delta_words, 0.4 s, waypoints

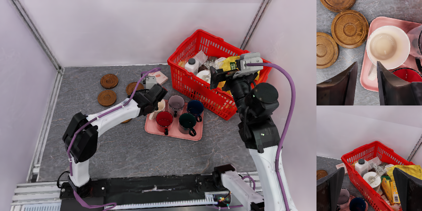R 227 486 443, -19 -12 98, 98 -12 17, 84. L -41 829 502, -5 71 70, 100 3 5, 30. Camera 967, 1 86 51, 100 -1 0

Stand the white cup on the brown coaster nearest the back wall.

R right 0 L right 1 down 54 away 37 tipaway 1 tipright 1 close 1
